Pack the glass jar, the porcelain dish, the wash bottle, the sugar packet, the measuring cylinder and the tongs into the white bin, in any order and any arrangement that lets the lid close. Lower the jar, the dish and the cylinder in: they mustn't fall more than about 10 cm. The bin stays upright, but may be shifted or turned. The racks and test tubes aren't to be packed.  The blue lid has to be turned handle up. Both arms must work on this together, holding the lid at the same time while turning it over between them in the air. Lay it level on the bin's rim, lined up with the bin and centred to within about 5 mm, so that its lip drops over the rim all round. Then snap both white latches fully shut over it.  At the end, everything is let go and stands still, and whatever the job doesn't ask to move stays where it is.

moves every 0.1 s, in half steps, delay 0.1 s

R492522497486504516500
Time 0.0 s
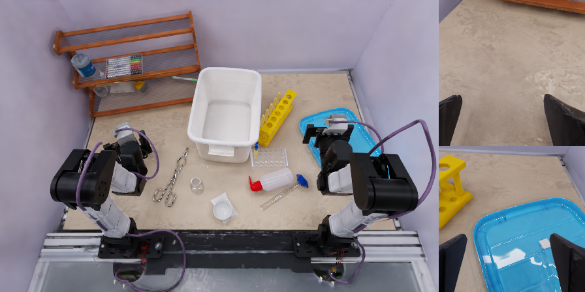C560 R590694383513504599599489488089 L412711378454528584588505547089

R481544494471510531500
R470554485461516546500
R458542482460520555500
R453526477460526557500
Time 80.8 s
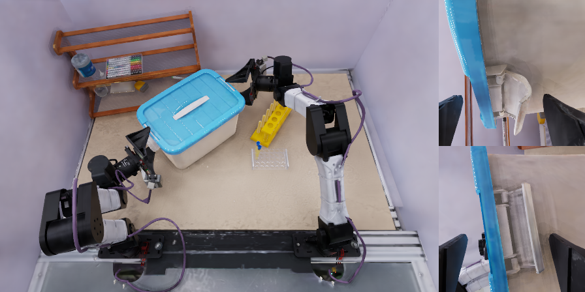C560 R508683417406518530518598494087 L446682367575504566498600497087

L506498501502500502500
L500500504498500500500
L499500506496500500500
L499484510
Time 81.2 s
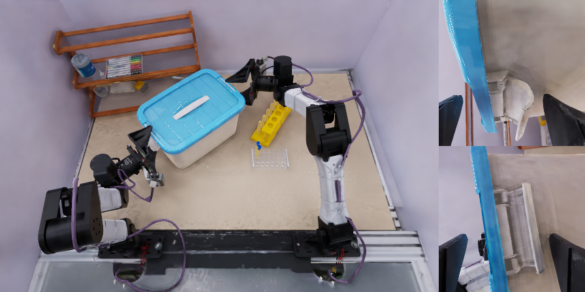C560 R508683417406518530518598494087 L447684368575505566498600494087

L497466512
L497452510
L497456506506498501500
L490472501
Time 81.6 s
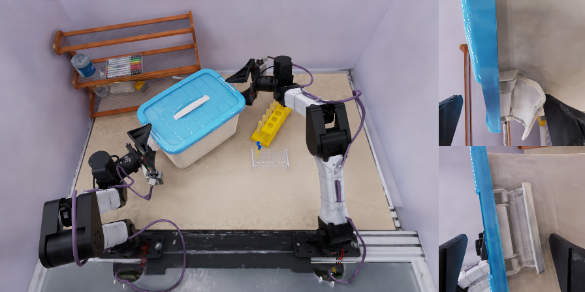C560 R508683417406518530518598494087 L447680368575505566498600494088

L484480498502498500500
L479472496
L477464494
L481454496506498501500
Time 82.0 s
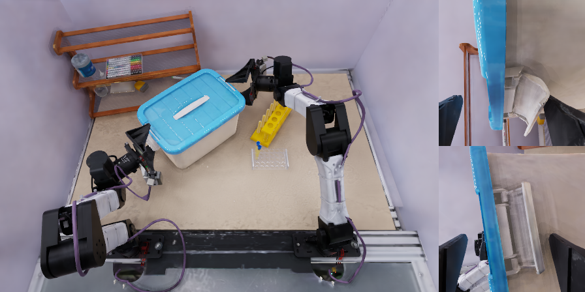C560 R508683417406519530518598494087 L446680367574507566499600491088

L484444500508500503500
R500500500498498500500 L490436501510500503500
R500496498 L492426503513502505500
R502488498498496504500 L490418499515502504500
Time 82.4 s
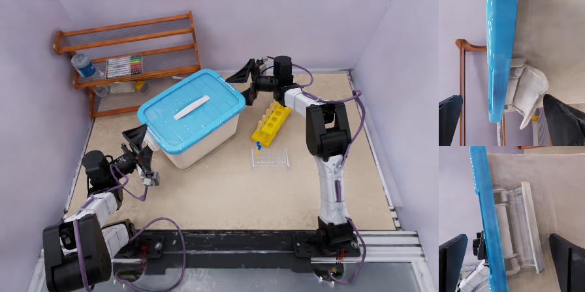C560 R509683417406519529518598493087 L444678366574508567501599487088

R504476500501494508500 L488412497515502504500
R511474505503496510500 L485402492515502504500
R515472508505498510500 L489392489515502504500
R518470514509500509500 L486400481515500504500
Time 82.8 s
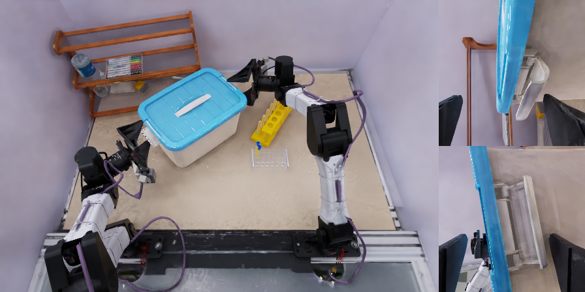C560 R510682417406518529516598491087 L442669365574508567501599487088

R516470514509500509500 L481418474513496505500
R518468514511500509500 L474438469508492503500
R518464514511500511500 L468458467500490502500
R522454514513500513500 L467460471500488500500
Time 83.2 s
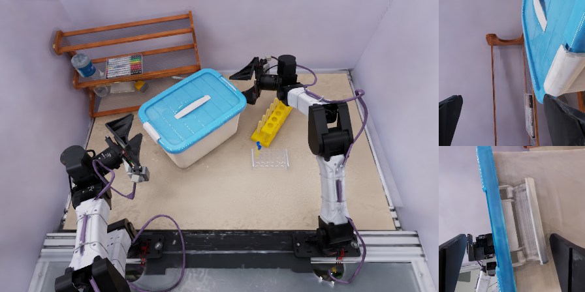C560 R512681418406516530514599490088 L439658360571504570499600496088

R524446514514498517500 L465454474502486502500
R521440512516496516500 L476466482504490504500
R515436506516494518500 L485472490504494504500
R504428502516492518500 L494482497
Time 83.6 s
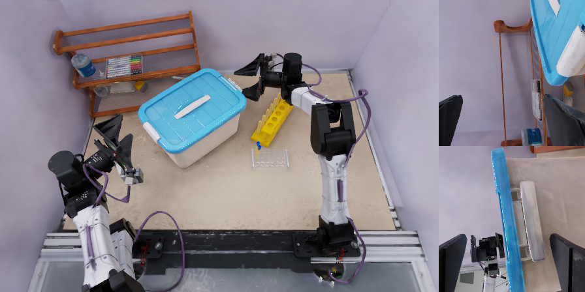C560 R517675421406510533507599492089 L435653357567503574498600497088

R498422500518492518500 L496484498
R494428499511488511500 L496484498
R489432495505486508500 L496484498
R493422495506486503500 L496484498
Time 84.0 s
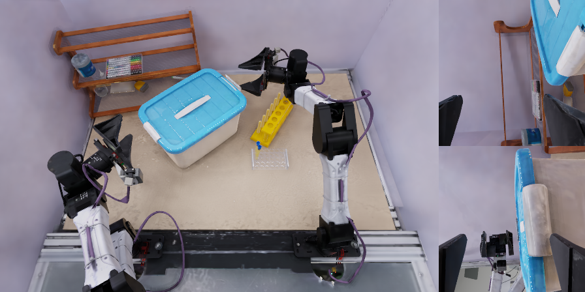C560 R518667421405504530503600496089 L435653357567504574499600496088

R497424494504488502500 L496484498
R511440489500490500500 L496484498
R525452485500492500500 L496488498
R536464482498494500500 L498494498
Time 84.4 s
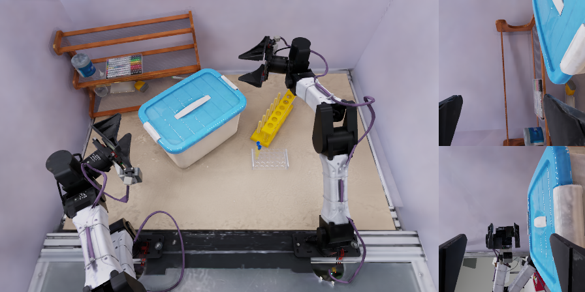C560 R518659420403503525502600496089 L435651357566503575498600498088

R544462483498496498500
R547452487502498500500
R543444487506498499500
R527454489510496499500
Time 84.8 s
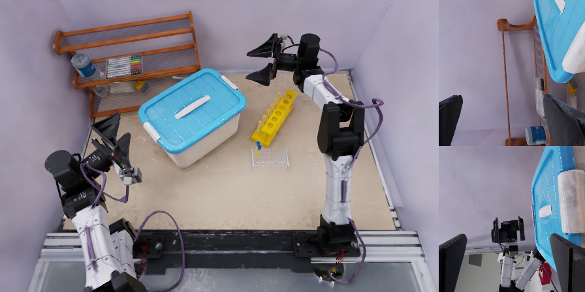C560 R527655419403504525502600493089 L435651357566503575497600498088

R511462491510496499500
R499470490510496499500
R493474491510496499500
R493474493510498499500
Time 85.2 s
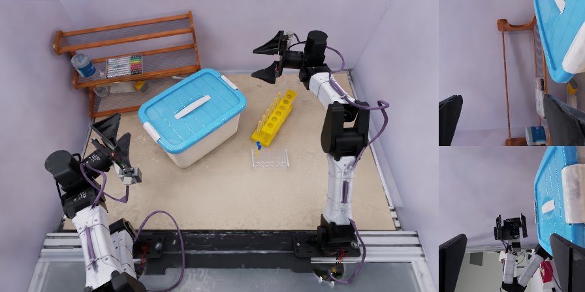C560 R528654419403504524502600492089 L435651357566503575497600498088

R493474493512498499500
R495474492512498499500
R495478494510498501500
R496488496
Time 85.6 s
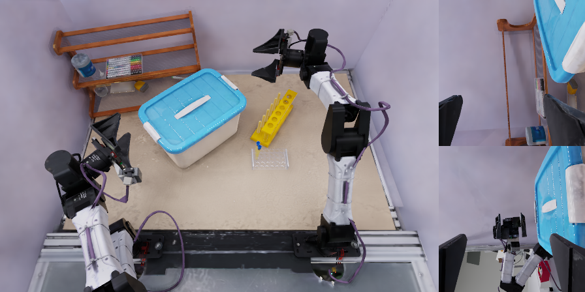C560 R528651418403503524503600497089 L435651357566503575497600498088

R494498499
R496504500
R496506502
R500506502
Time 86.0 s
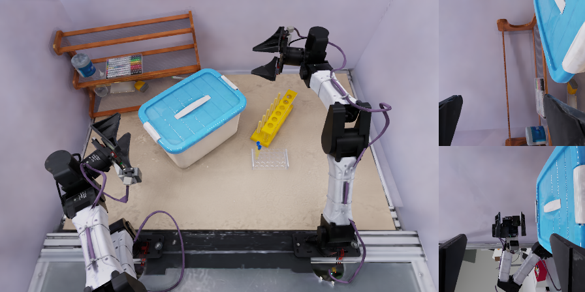C560 R527650418403502523502600500089 L435651357566503575497600498088

R500508504
R502508504
R500510504
R502512504
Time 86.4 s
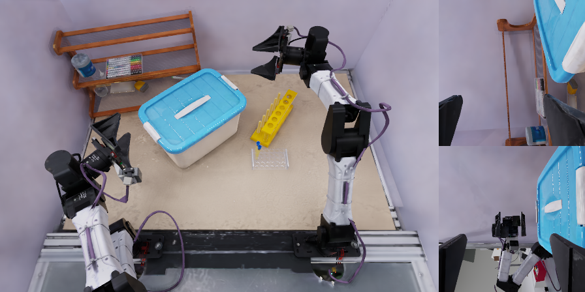C560 R527649418403502523502600500089 L435651357566503575497600498088

R500512504
R500512504
R500512502
R500510502
R500510502
R500510502
R500510502
R500510502
R500510502
R500510502
R500508502
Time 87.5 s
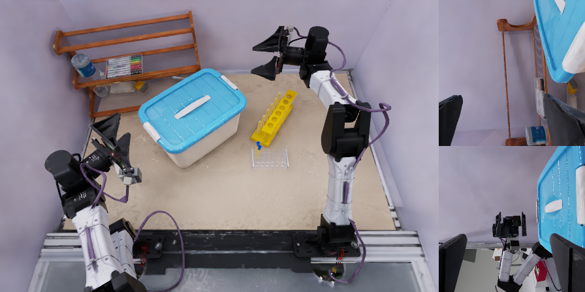C560 R527650418403502523502600499089 L435651357566503575497600498088

R500506502
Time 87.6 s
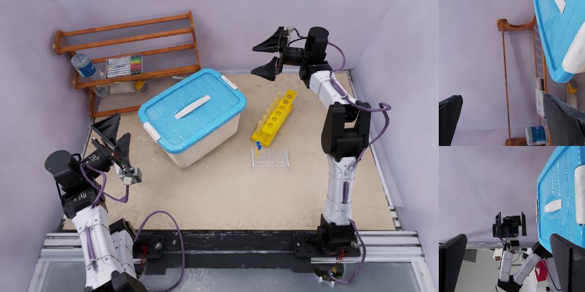C560 R527650418403502523502600499089 L435651357566503575497600498088

done
